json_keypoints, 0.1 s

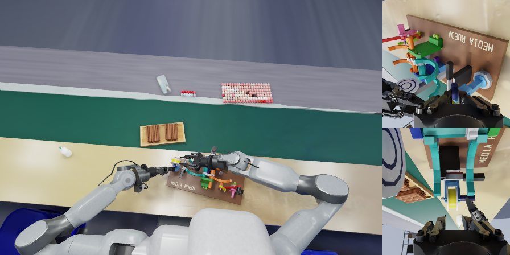R 405 102 184, 15 85 -51, -98 18 1, 34. L 375 145 131, 37 -70 -62, 12 69 -71, 14. Camera 69 37 1256, 44 2 -90, 8 -100 1
{"right": {"points": [387.4, 1.0, 245.3, 431.6, 97.6, 183.4, 378.6, 107.2, 183.9]}, "left": {"points": [331.2, 228.7, 204.8, 377.5, 156.9, 118.9, 373.4, 133.6, 142.7]}}

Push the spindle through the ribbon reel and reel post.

{"right": {"points": [387.2, 1.1, 245.4, 431.9, 97.5, 183.3, 378.2, 107.2, 183.8]}, "left": {"points": [331.2, 228.7, 201.3, 376.5, 152.2, 120.1, 374.1, 138.3, 134.3]}}
